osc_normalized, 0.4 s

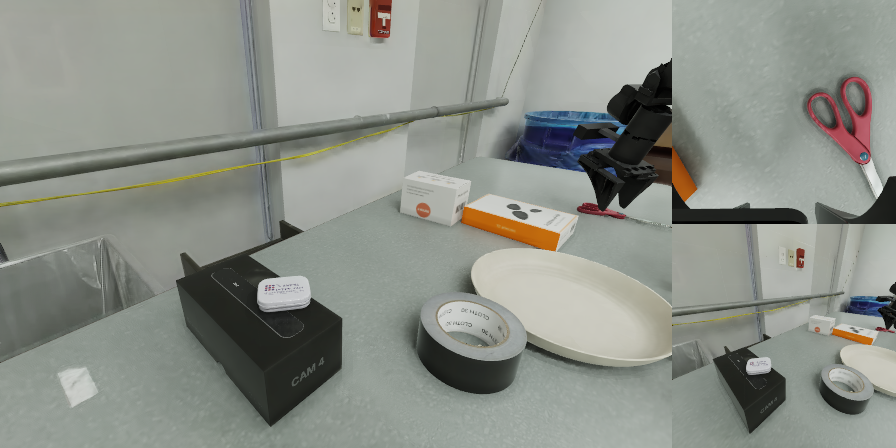R 257 -337 57, 24 -17 -95, -56 -83 1, 57. Camera 280 565 317, 59 -69 -42, -76 -65 0

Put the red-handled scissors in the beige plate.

[-0.048, -0.307, -0.040, 0.017, 0.046, 0.329, -0.54]
